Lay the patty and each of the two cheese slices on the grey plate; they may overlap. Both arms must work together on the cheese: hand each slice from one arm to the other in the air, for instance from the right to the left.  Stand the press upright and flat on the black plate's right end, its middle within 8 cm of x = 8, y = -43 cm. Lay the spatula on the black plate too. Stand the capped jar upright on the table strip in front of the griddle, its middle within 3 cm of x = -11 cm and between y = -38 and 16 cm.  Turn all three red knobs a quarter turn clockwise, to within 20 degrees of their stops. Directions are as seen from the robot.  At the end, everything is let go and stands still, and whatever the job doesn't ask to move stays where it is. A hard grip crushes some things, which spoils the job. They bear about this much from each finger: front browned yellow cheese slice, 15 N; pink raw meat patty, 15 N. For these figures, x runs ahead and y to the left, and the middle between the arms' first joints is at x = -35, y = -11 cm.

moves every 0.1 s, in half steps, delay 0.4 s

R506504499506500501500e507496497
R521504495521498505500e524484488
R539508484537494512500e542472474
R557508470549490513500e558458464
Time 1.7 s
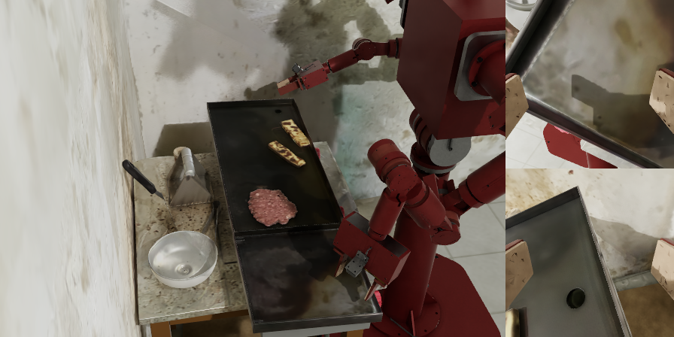C537 R517751683409538486499533594074e655723706 L550753482478598498428485568074e602737510

R569502458552488514500e563448459
R571490448554484516500e561442459
R567482444550484518500e554444462
R554478450536488516500e541452468
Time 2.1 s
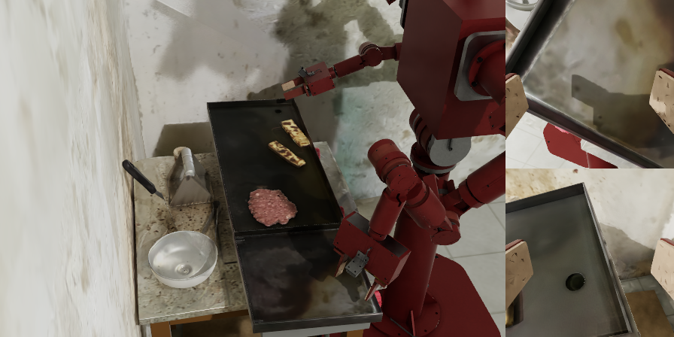C537 R522753680407536490495514599074e660719702 L550753482478598498428485568074e602737510

R533482469523492510500e525468482
R512490490510496503500e509486493
R502494502
R499494504
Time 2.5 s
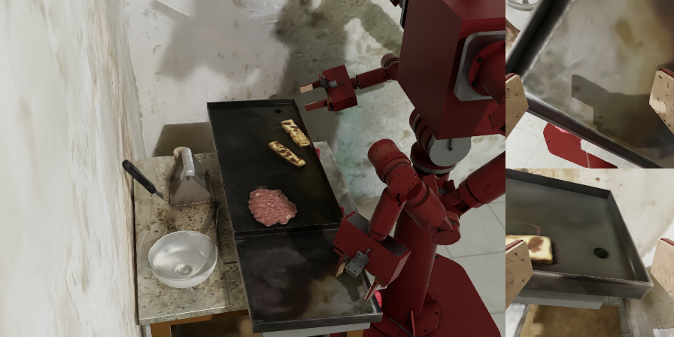C537 R535752670405529492485479597074e671709695 L550753482478598498428485568074e602737510

R499494504
R498494502
R497494504
R499496504
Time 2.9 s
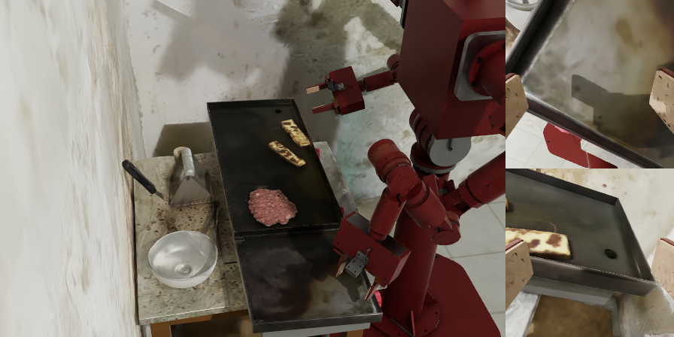C537 R540751665404527490482471594074e674706692 L550753482478598498428485568074e602737510

hold
hold
hold
R503512490506498501500e499502492
R513542466522494501500e496506471
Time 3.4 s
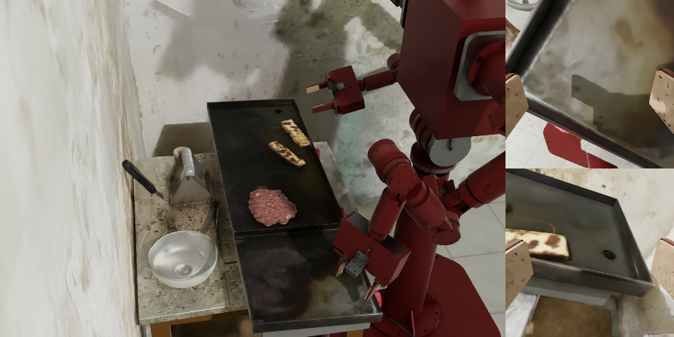C537 R540750665404527491483470594074e674706692 L550753482478598498428485568074e602737510

R529572430536486503500e494512448
R543582391542480506500e492512436
R549572366543474509500e488512433
R546550369533474509500e489508442
R532526408519482507500e492504462
R512508461506494503500e496502485
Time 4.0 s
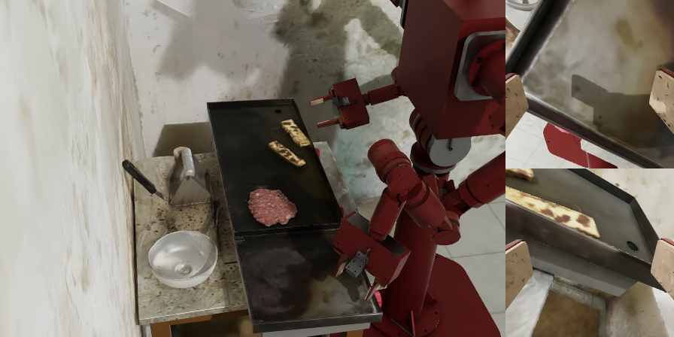C537 R544761655404527489477451584074e673707685 L550753482478598498428485568074e602737510

R501500492
hold
hold
hold
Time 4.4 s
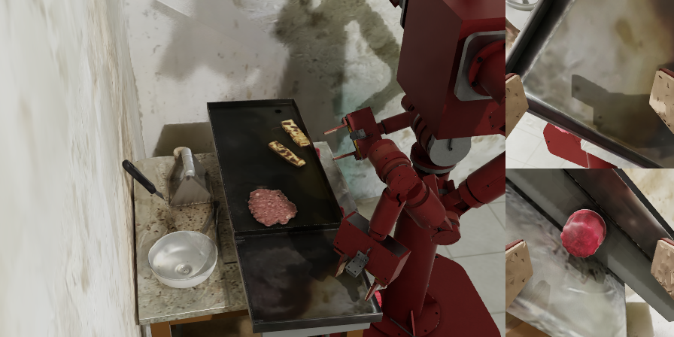C537 R553771633405525479468434568074e672708675 L550753482478598498428485568074e602737510

R488502498500500500493
R479506495500500500493
R483506493500500500485
R483506493500500500485
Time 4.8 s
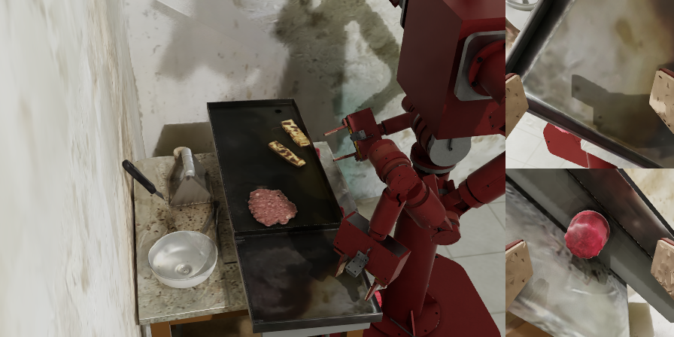C537 R553771633405525479468434568074e671708675 L550753482478598498428485568074e602737510

R477506492500500500488
R473506492500500500492
R473508492
R473508492
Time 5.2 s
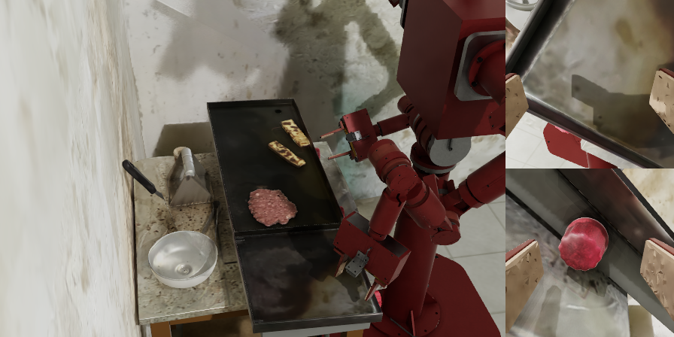C537 R549771631405524479468434568058e669711674 L550753482478598498428485568074e602737510

R483506495
R494502499500500502493
R498500500500500500493e497506508
R500500500500500500485
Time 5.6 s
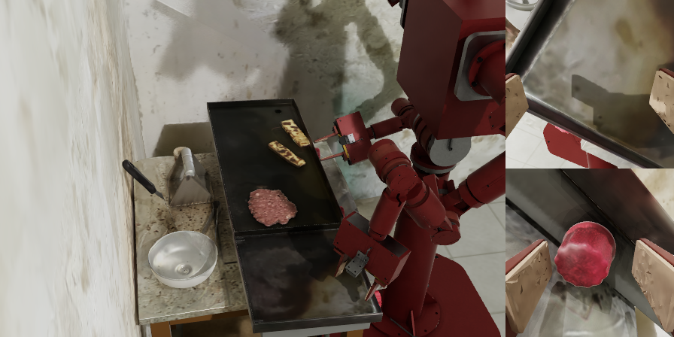C537 R544773630405525479468434568049e666714673 L550753482478598498428485568074e602737510

R500500500500500500485
R500500500500500500485
R500500500500500500493
R500500500500500500493
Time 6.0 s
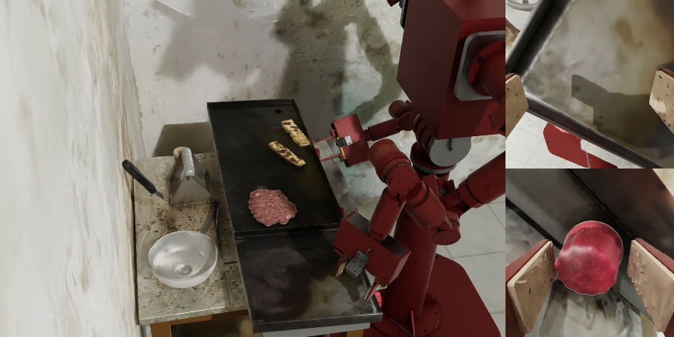C537 R542774629405525480468434568041e665716672 L550753482478598498428485568074e602737510

R500498500457510491493
R500500500414522483490
R500502502402526479490
R500500500400526479490
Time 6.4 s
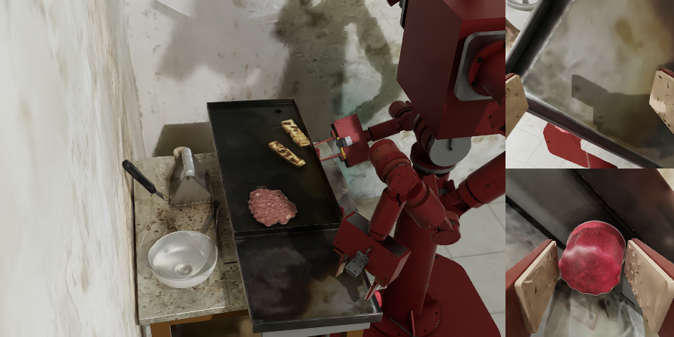C537 R543774629405525479468434568039e664716673 L550753482478598498428485568074e602737510

R500500500404524479490
R500500498406522480490
R500500498420520482490
R500502500431518485490
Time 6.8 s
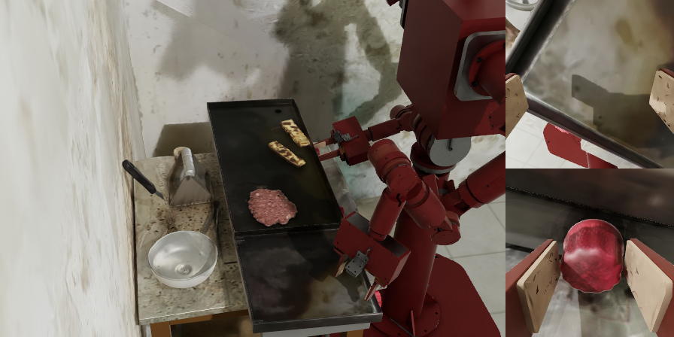C537 R543774629405525480477489597038e663718678 L550753482478598498428485568074e602737510

R498500498445514490490
R498500498455510491490
R500500498469506493490
R500500498481504495490
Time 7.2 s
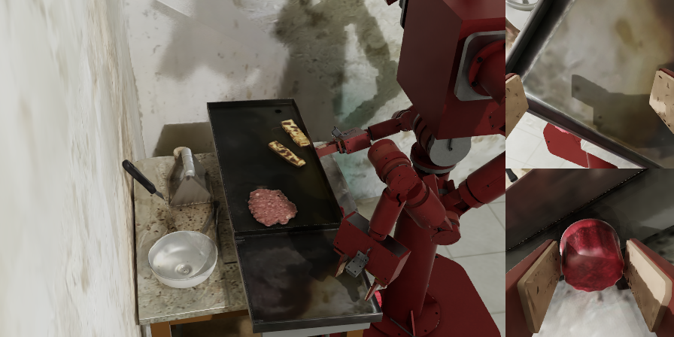C537 R543774630405525480496552585038e661721684 L550753482478598498428485568074e602737510

R500500498488502496514
R500500498492502499507
hold
hold
